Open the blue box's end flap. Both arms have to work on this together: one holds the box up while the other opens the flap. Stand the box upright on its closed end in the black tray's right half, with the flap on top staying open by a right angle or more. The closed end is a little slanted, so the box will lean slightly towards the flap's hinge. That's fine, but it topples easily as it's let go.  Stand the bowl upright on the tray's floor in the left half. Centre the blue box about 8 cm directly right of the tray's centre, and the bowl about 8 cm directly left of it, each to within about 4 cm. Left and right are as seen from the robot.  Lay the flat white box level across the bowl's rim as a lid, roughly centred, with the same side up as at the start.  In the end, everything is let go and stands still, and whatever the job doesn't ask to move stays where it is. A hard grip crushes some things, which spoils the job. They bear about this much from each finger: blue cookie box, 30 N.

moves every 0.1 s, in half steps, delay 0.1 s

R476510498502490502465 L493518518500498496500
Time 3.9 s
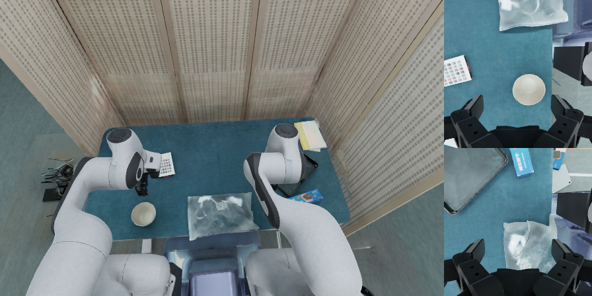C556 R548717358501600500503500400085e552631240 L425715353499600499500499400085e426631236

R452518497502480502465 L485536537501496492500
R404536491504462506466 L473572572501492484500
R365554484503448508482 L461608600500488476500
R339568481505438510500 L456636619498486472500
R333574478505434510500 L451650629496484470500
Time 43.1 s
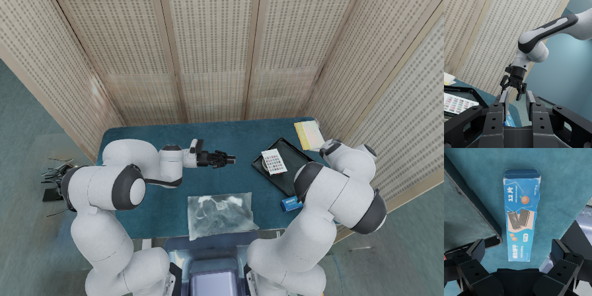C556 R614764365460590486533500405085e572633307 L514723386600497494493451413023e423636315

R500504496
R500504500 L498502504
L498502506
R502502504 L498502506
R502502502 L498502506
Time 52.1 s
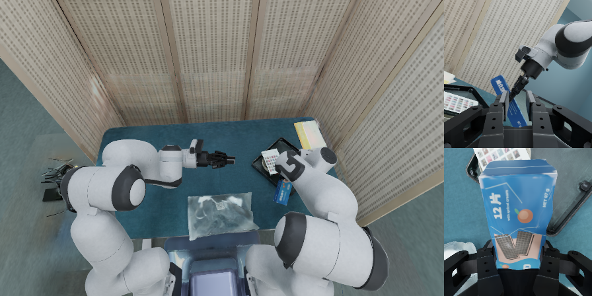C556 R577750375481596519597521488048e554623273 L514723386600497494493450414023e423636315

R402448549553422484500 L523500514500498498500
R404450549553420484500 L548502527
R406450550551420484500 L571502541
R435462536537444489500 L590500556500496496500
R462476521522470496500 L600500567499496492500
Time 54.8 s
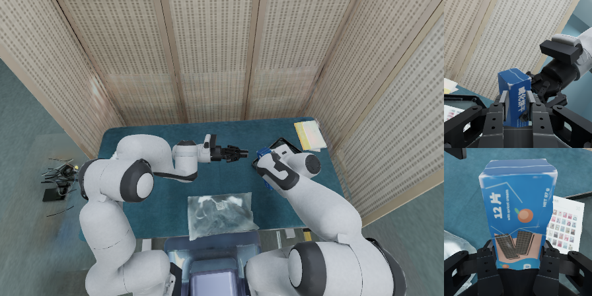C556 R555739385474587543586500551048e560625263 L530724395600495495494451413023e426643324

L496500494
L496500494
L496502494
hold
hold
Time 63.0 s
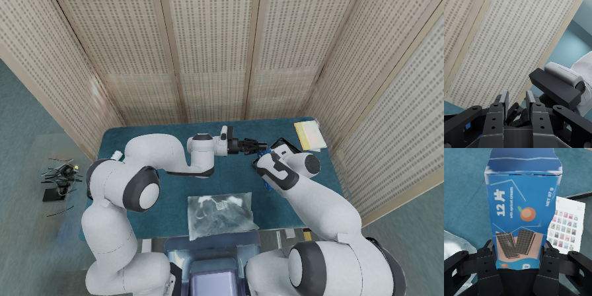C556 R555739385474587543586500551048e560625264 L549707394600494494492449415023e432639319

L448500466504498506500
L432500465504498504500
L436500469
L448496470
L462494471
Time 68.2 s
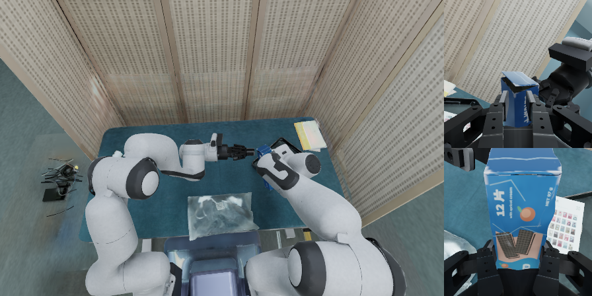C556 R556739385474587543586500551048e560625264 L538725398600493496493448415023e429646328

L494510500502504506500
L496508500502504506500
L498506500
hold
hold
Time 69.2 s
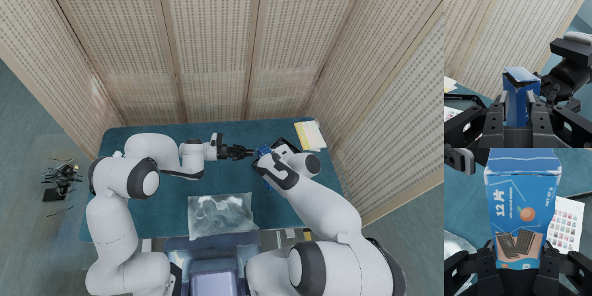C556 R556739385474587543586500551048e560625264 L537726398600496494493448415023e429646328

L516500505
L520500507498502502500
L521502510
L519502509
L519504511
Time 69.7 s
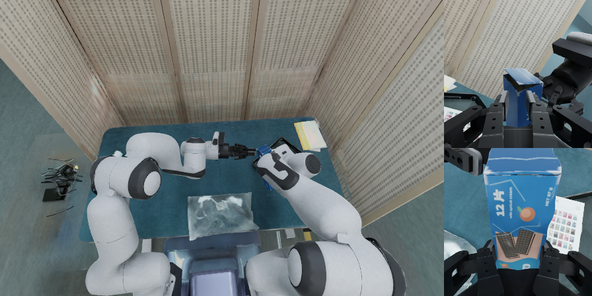C556 R556739385474587543586500551048e560625264 L539726399600498493493447415023e430647328

L513504509
L511502509
L509502509
L506500506
L506500506
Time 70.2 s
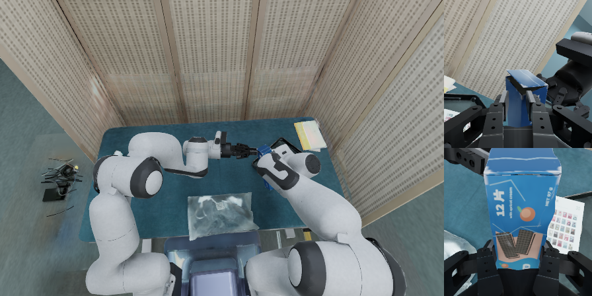C556 R556739385474587543586500551048e560625264 L541727400600498493493447415023e431648329

L504500506
L504500506
L504500504
L504500504
L504500504
L502500504
L502500504
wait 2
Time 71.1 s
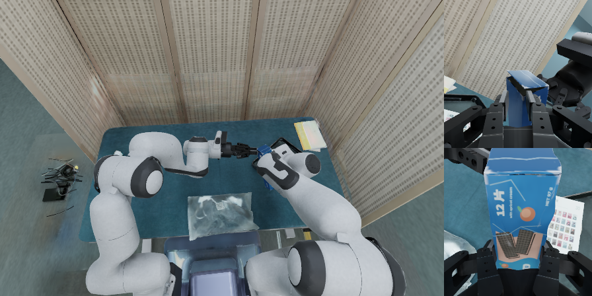C556 R556739385475587543586500551048e560624264 L542727400600497493493447415023e431649330

hold
L500494504
L499488508
L499480510
L497474512
R498502498 L501466512
R498504496 L503458512
R496504496 L507450511
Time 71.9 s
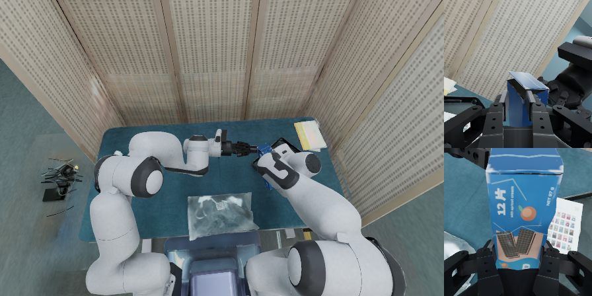C556 R556739386475587543586500551048e560624264 L542725402600497493493447416023e431649330

R496504496 L510444507
R496504496 L510438499
L509436489
R502496502 L506438476
R504494504 L504442470
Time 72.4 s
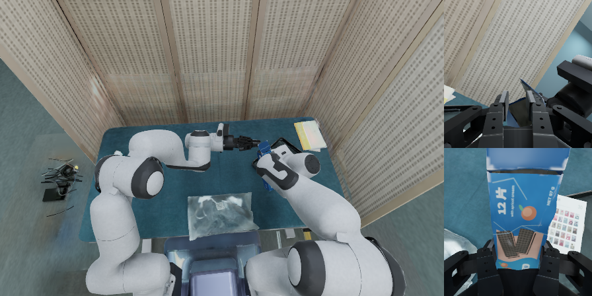C556 R555740385474587542586500552048e560624264 L545717405600496493492447416023e432648329

R504494504 L505452462
R504494504 L505464454
R504494504 L506476448
R504494504 L506484444
R504494504 L496490446
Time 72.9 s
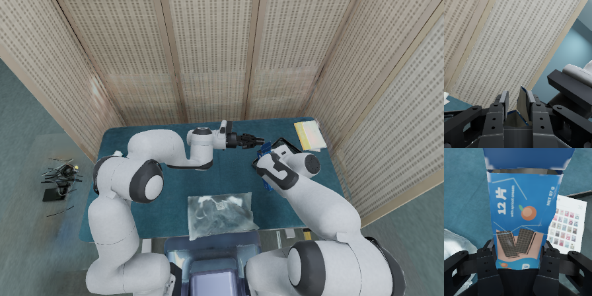C556 R555740385474587542586500552048e560624264 L548711403600496491491448415023e433645326

R504496504 L485490451
R502496502 L465490455
L449488460
L429486459
L413484456
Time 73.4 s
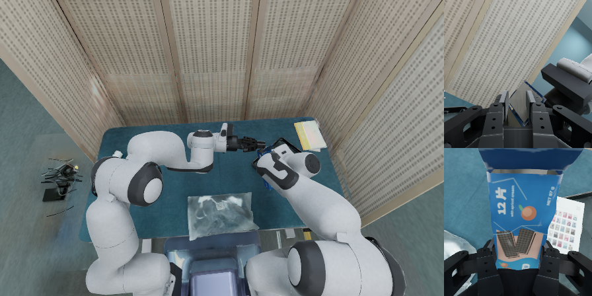C556 R556739385475587543586500551048e560624264 L547711399600498491491446416023e433642323

L425484459
L443486460
L464486463
L478488464
L482488467
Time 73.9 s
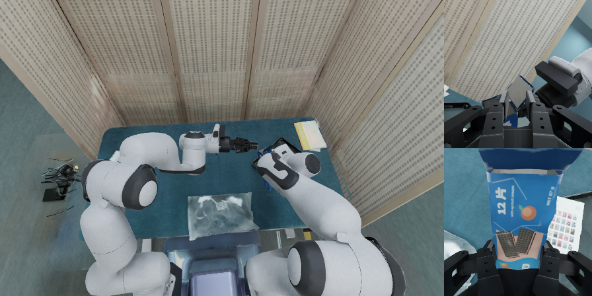C556 R556739385475587543586500551048e560624264 L540711397600498493493446416023e430639319

L482488469
L482490473
L483494479
L487500485
L493502491
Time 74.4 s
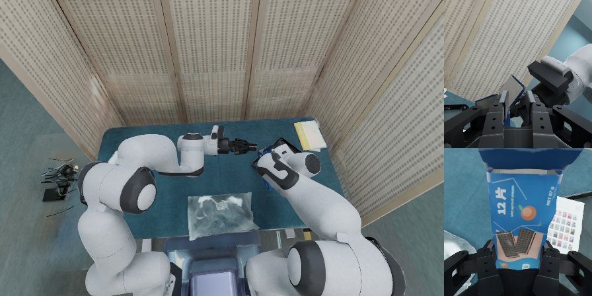C556 R556739385475587543586500551048e560624264 L538709394600497493492448415023e430637316

L498504498
L502504502
L504502504
L506502506
L506502506
L506502506
L506502506
L506502506
L506502506
L506502506
L506502506
L504502504
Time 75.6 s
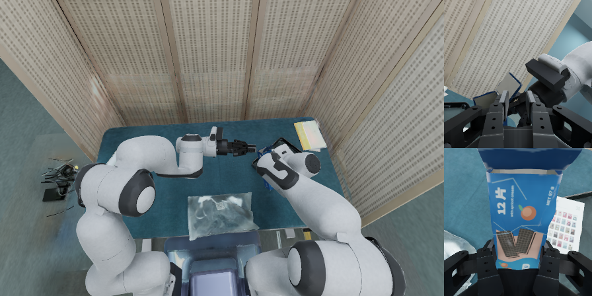C556 R556739385475587543586500551048e560624264 L537709393600498493493447415023e430636314

L504502502
hold
hold
hold
hold
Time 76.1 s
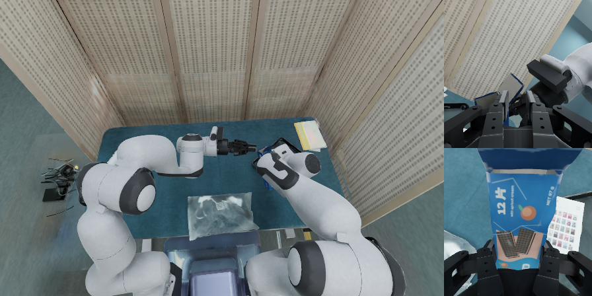C556 R556739386475587543586500551048e560624264 L537709393600497493493447415023e430637315

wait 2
L468500496
L438500494
L430500493
R518498505506498504500 L413502476
R535496511510496507500 L405504457502502506500
R541494513514494507500 L414502446501504508500
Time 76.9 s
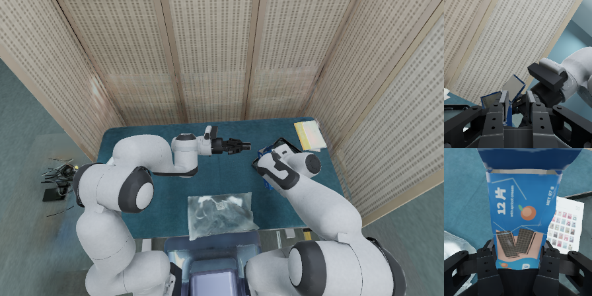C556 R556739385474586543586500551048e561625264 L530709395600494494492447416023e428637315

R560488524519492511500 L435500449501504510500
R574482533525490514500 L459498457501504510500
R585478540529488516500 L479498462501504510500
R568480535523490512500 L486500467501504510500
R569476539525490512500 L486502471501504510500
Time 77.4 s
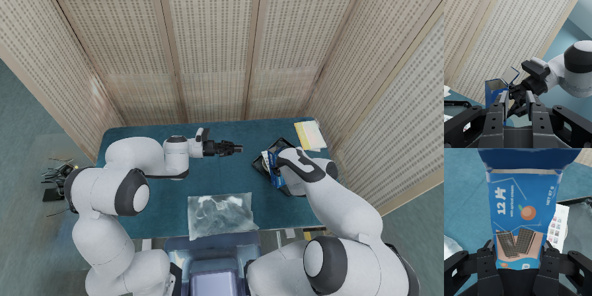C556 R568739387466579551584501555048e569626264 L522709393600494494492447415023e426634312

R571474543527488512500 L488502471499504508500
R581474550531486514500 L488500475499502508500
R569478543525490510500 L489498483
R579482550526492508500 L491498491
R582486556526492508500e584532526 L494498498
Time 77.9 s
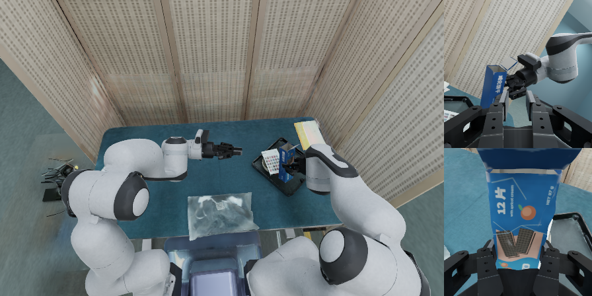C556 R580736391454566559580502560048e578629266 L521709389600497493492448415023e427633309

R586490562528490508500e619556514
R593492573531488510500e660590501 L502502506
R589486578539486515500 L504502506
R587480580543488521500 L504502506
R588480582546490523500 L504502506
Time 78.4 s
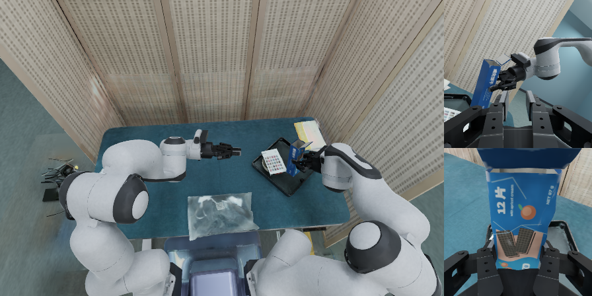C556 R593738400446557562576500566048e597639269 L520709388600498493493447415023e427632307

R592480587547490521500e656672481 L504502506
R590478585547490519500 L504502506
R585492580543494517500 L504502506
R581508572537496515500 L504502506
R570530555530498508500 L504502506
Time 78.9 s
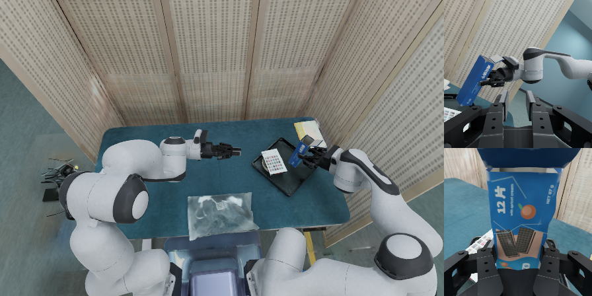C556 R602742411435536567571497571048e621664268 L520709388600498493493447415023e427632307

R559544540524500504500e552630504 L504502506
R552548530518502499500e538614497 L504502506
R549540521516504497500 L504502504
R553530520512508497500 L504502504
R555510520510508495500 L504502500
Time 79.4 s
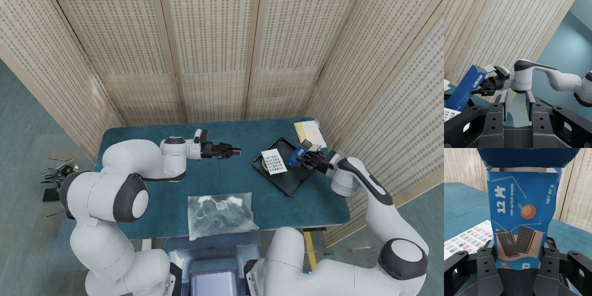C556 R603756414430528566568496573048e630686269 L520709389600498493493447416023e427632308

R557504518509508493500e509556485
R557500518509508491500e507556482
R557496518509510493500
R559492516510510497500
R561490512510510497500e502554476
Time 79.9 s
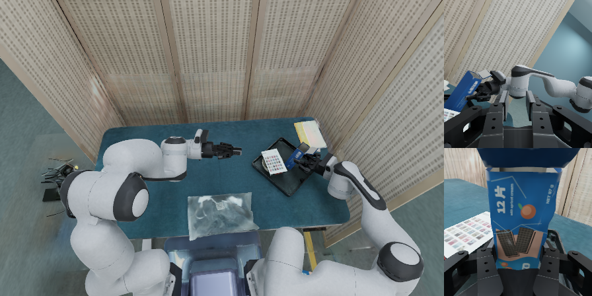C556 R602762415430528566567495574048e632695269 L521709389600497493492447416023e427632308

R564492508508510495500e502550474
R564494506508510495500
R564498506508512497500
R564500506506512496500
R564498506504510494500e499530484
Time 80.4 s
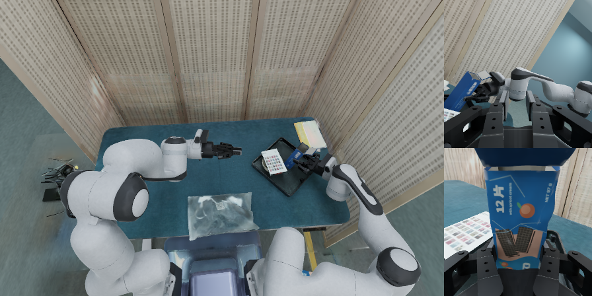C556 R602763416430526566567494574048e632702267 L521709389600497493492447416023e427632308

R564498506505510492500e499524486
R566498507505510492500
R566498507506510494500
R566498507505510492500
R560498504505510492500
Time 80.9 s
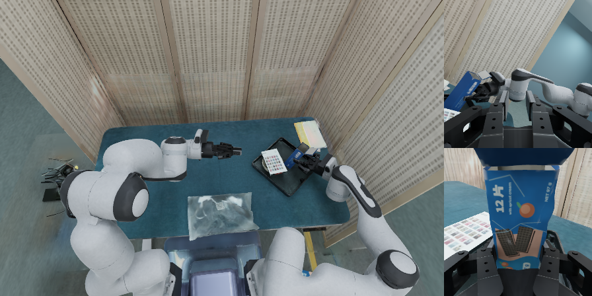C556 R603763416430526567568494573048e632705266 L521709389600497493492447416023e427632308

R554498502505508492500
R552498502503508492500
R550498502503508492500
R550490502503508492500
R550484502503508492500
R554474500503508492500
R556466500503508492500e497494480
R564462497502508494500e498496478
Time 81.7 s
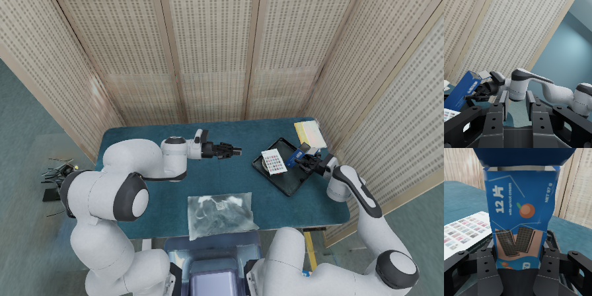C556 R604763417431526567568494573048e632706266 L521709389600497493492447416023e427632308

R569462493504506494500
R567462493504506496500
R559464492504504498500
R553466494
R549468493
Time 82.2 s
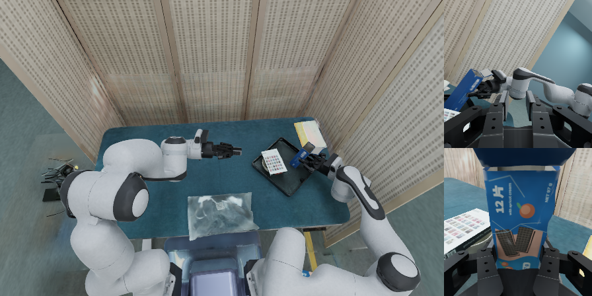C556 R610762416433528569570493571048e632706264 L521709389600497493492447416023e427632308

R549468493
R551468494
R549468493506502498500
R544468495506502498500
R538468495506502498500
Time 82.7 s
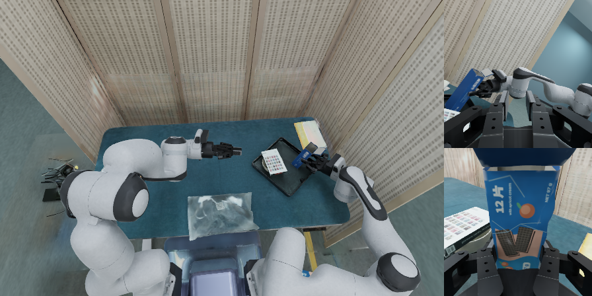C556 R613762416433528568570493571048e632706264 L521709389600498493492447415023e427632308

R534468496506502498500
R532468496506502498500
R532468496506502498500
R532468496506502498500
R528470496506502498500
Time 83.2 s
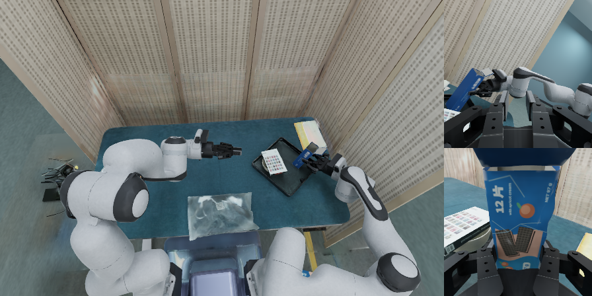C556 R615761416433528569570493571048e632706264 L521709389600498493492447415023e427632308

R520478495
R508490497
hold
R494504504
R492504503
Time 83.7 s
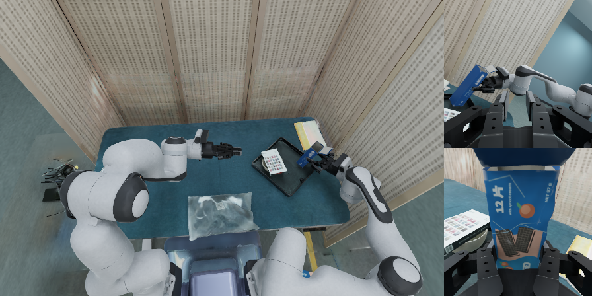C556 R619757415434526570571491570048e631705262 L521709389600498493493447415023e427632308

R494504504
R496504504
R496502502
hold
hold
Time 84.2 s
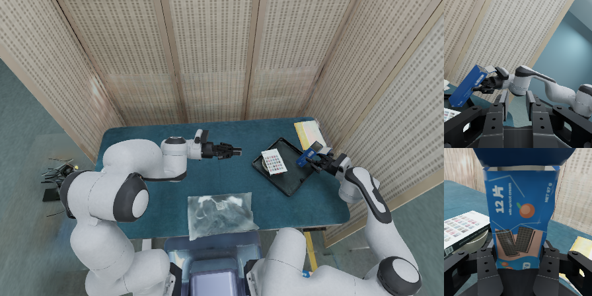C556 R618758415433525570570491570048e631706262 L521709389600498493493447415023e427632308

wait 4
R492504499496500500500
R484506497
R476508496494500502500
R470512494494502502500
R474514494492502501500
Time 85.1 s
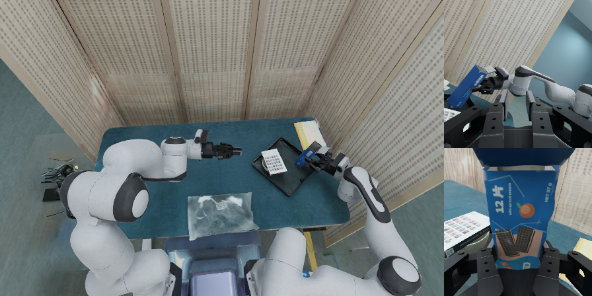C556 R616758415433525570570491571048e631706262 L521709389600498493493447415023e427632308

R478516492492502501500
R488516493494502502500
R496518494494502502500
R500520494
R500520496
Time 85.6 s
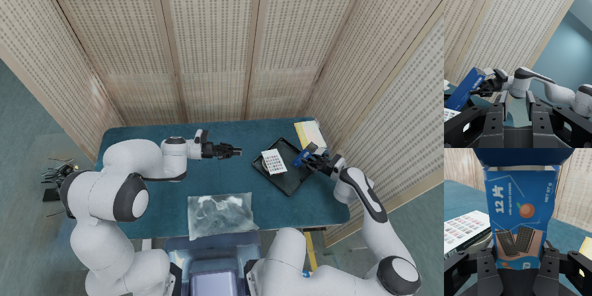C556 R612760415433526570570492571048e631707262 L521709389600498493493447415023e427632308

R500518496
R500518498
R500516500
R502516502
R502514502
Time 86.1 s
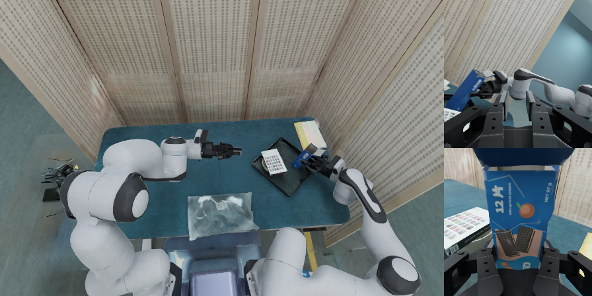C556 R612762414433527569570493571048e631707262 L520709389600498493493447415023e427632308

R502512502
R502510502
R502510502
R502510502
R502508502
R502508502
R502508502
R502508502
R502506502500500500508
R502504500500500500508
R502504500500500500522
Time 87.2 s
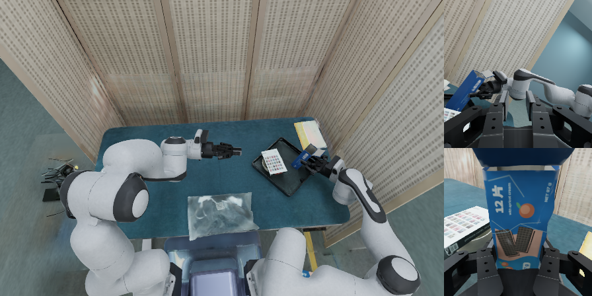C556 R612764414433527569571494571052e631707262 L520709389600498493493447415023e427632308

R502494500500500500515
R504484498502500500528
R506480494502500500516
R515474485502500500514
R522466475
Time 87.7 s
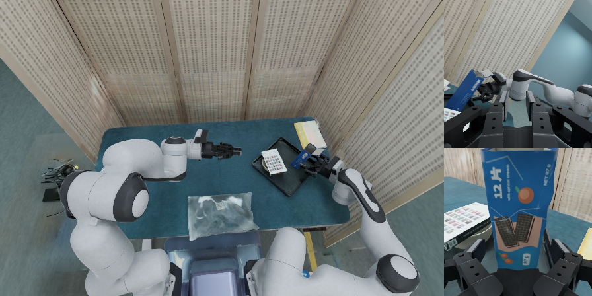C556 R613766414433528569571494570084e631707263 L520709389600498493493447415023e427632308

R533456462
R538448451
R538444445
R527452452
R519458455
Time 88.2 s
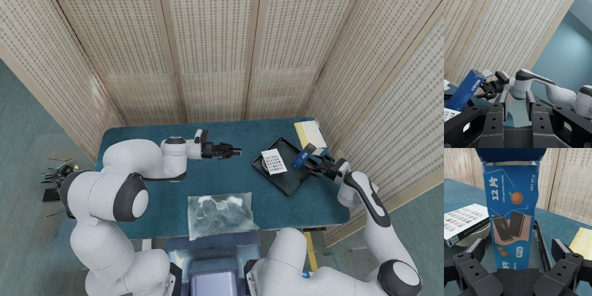C556 R619762411435526571572493569085e631707259 L520709389600498493493447415023e427632308

R513462461498494500500
R509464463496494500500
R509464465496494498500
R511464465496494498500
R511466465496494498500e494472474
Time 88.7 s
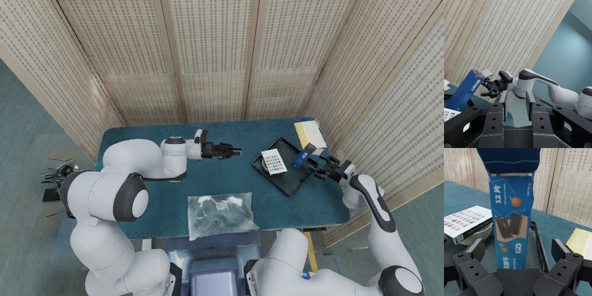C556 R622760407434525571572493569085e630706255 L520709389600498493493447415023e427632308

R509466465494494498500e492472473
R509468465494496498500
R504470468494496500500
R500472472494496502500
R496474476494496502500
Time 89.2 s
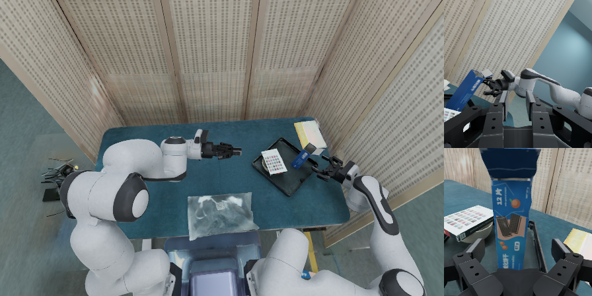C556 R625758405435525571572491569085e630706254 L520709389600498493493447415023e427632308

R494476477494496502500
R493476479494496502500
R493476479494496502500
R495478480494496500500
R497486482494498500500
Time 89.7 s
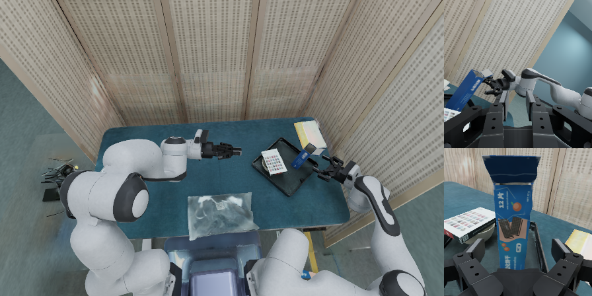C556 R625756404433525570571493570085e629705253 L520709389600498493493447415023e427632308

R495494486
R495500492
R494502498
R498504504
R500504506
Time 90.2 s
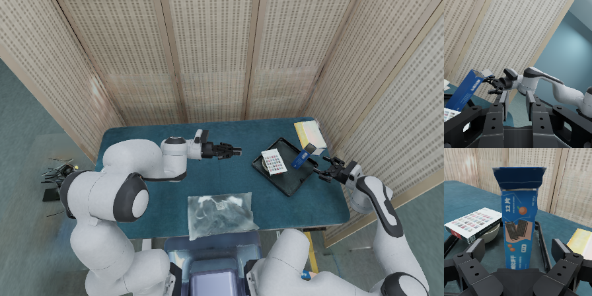C556 R624754402433528569570494571085e629702251 L520709389600498493493447415023e427632308

R502504506
R504504506
R504504506
R504502506
R504502506
R504500506
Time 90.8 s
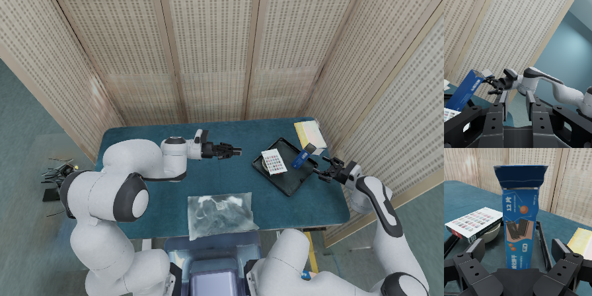C556 R624755401433528569570494571085e629702251 L520709389600498493493447415023e427632308

R502500506
R502500506
R500500506
R500500504
R502498504
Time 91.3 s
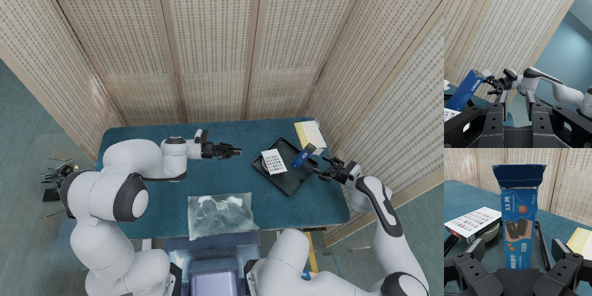C556 R624755402433528569571494571085e629702251 L520709389600498493493447415023e427632308

hold
R504498502
hold
hold
hold
hold
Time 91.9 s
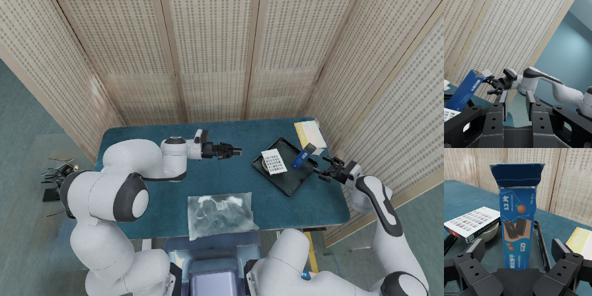C556 R624755402433528569571494570085e629702251 L521709389600498493493447415023e427632308

hold
hold
hold
hold
hold
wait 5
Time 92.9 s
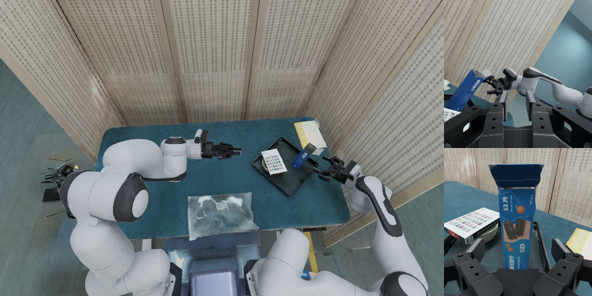C556 R624755402433527569571494570085e629703252 L521709389600498493493447415023e427632308

hold
hold
hold
hold
hold
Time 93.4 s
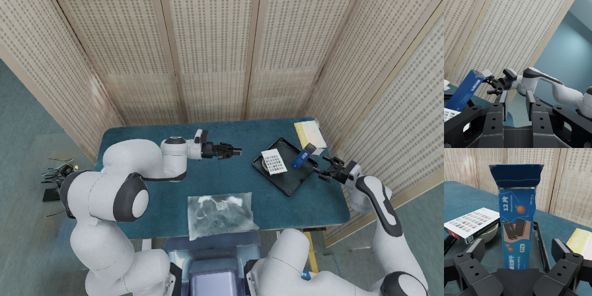C556 R624755402433527569571494570085e629703252 L521709389600498493493447415023e427632308

done
